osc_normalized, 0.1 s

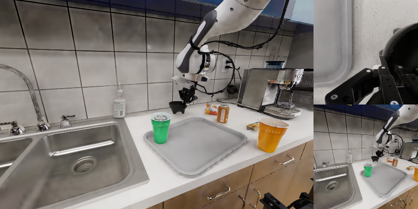R 754 -13 86, 20 7 -98, 92 32 21, 6. Camera 83 388 332, 91 -30 -30, -31 -95 0

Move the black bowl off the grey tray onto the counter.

[-0.005, 0.000, -0.037, 0.000, 0.005, 0.000, 1.00]
